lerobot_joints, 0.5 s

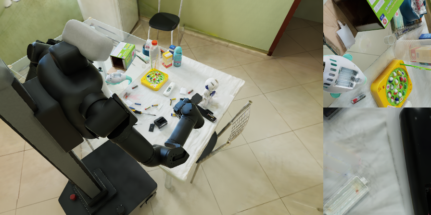R joints -23 -30 19 -90 -94 67 -64, 468 -239 15, 31 -1 -95, -7 -100 -1, 42. L joints 33 8 61 -139 1 45 -78, 260 453 209, 74 -31 -60, -37 -93 2, 18. Camera -128 -625 1090, 42 44 -80, 73 -68 1
{"right_j1.pos": -23.2, "right_j2.pos": -29.7, "right_j3.pos": 19.1, "right_j4.pos": -90.3, "right_j5.pos": -94.0, "right_j6.pos": 67.2, "right_j7.pos": -63.6, "right_grip.pos": 45, "left_j1.pos": 33.4, "left_j2.pos": 8.4, "left_j3.pos": 61.2, "left_j4.pos": -138.9, "left_j5.pos": 0.8, "left_j6.pos": 45.3, "left_j7.pos": -77.5, "left_grip.pos": 20}

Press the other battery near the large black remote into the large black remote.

{"right_j1.pos": -23.3, "right_j2.pos": -29.9, "right_j3.pos": 18.5, "right_j4.pos": -90.7, "right_j5.pos": -95.3, "right_j6.pos": 67.7, "right_j7.pos": -65.0, "right_grip.pos": 0, "left_j1.pos": 33.4, "left_j2.pos": 8.4, "left_j3.pos": 61.2, "left_j4.pos": -138.9, "left_j5.pos": 0.8, "left_j6.pos": 45.3, "left_j7.pos": -77.5, "left_grip.pos": 20}
